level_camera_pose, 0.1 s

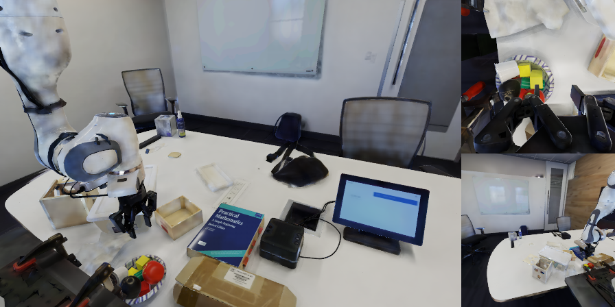R -279 499 495, 0 100 -5, 52 4 85, 51. Camera 647, -1 46 89, 100 3 0
R430625374500600495552504585051

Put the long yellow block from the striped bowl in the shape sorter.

R431623364499600498551502586051
